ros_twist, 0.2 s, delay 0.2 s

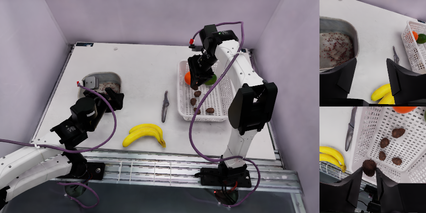R 354 -171 179, 18 29 -94, 32 -92 -23, 29. L 269 170 186, 97 -18 -19, -10 -93 34, 68. Camera -164 -49 821, 52 3 -85, 5 -100 -1

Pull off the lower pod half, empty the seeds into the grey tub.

right_twist: {linear: {x: -0.033, y: 0.092, z: -0.001}, angular: {x: 0.00, y: 0.20, z: -0.46}}
right_gripper: {position: 0.025}
left_twist: {linear: {x: -0.037, y: -0.124, z: -0.049}, angular: {x: 0.36, y: -0.19, z: -0.30}}
left_gripper: {position: 0.058}
